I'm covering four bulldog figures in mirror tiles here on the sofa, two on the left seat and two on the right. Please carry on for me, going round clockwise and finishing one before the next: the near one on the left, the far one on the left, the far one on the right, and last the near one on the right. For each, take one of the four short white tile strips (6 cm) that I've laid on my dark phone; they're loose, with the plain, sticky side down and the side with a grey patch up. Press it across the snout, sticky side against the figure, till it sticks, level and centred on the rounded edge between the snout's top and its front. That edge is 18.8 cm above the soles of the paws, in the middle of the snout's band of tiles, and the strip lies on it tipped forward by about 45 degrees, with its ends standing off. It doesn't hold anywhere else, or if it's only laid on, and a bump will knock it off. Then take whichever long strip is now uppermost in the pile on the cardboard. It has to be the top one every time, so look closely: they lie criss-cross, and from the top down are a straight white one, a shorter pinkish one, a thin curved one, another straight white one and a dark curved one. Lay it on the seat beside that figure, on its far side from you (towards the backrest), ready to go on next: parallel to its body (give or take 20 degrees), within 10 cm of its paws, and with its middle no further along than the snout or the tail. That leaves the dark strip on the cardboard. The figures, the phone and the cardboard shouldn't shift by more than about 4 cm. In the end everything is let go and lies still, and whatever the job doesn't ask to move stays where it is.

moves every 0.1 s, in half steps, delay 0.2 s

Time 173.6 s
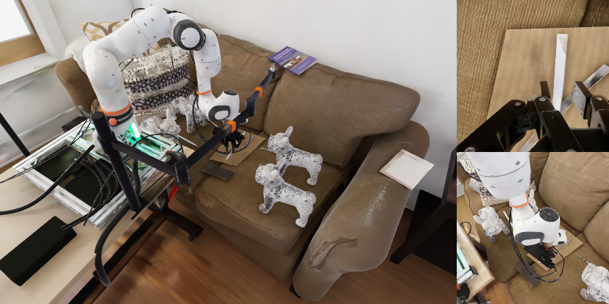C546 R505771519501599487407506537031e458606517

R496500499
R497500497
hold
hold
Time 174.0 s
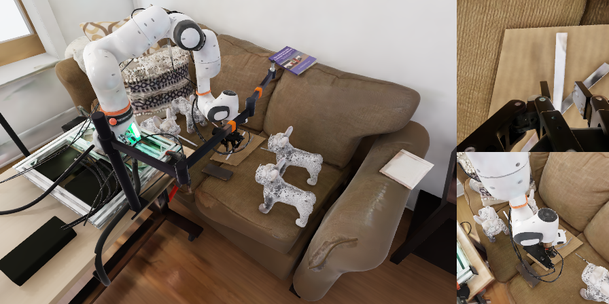C546 R505772519502599488408507539031e458606517

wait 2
R500506497
R500514497500500500500
R500516497
R503520497
R504522498
R507524498
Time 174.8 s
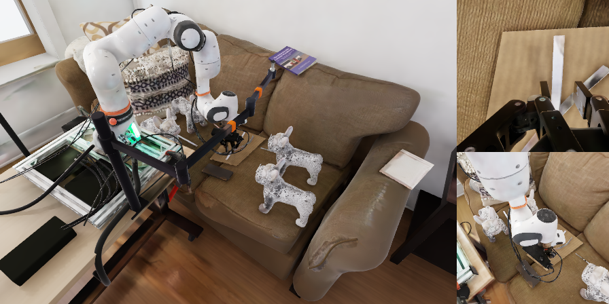C546 R504773518502599488408507539031e458607517

R511526499
R513528500
R513524500
R514520501
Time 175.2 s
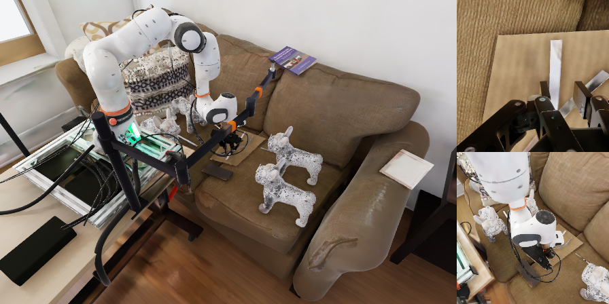C546 R503775518502599487408506539031e458609517

R514514501
R514510501
R513508500
R512508502
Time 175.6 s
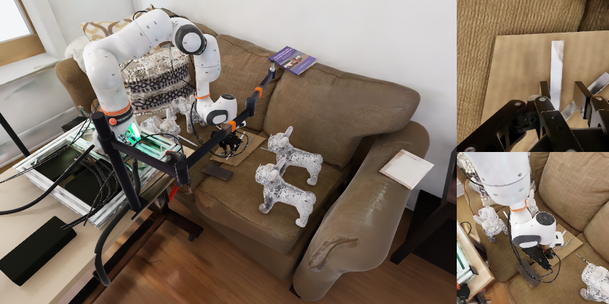C546 R503776518502599487408507539031e459610517

R510508500
R506506499
R503504500
hold
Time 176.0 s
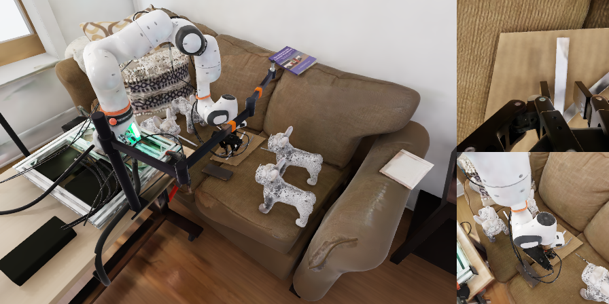C546 R505777518502599487408507539031e459611517

hold
hold
R496498502
R496498502
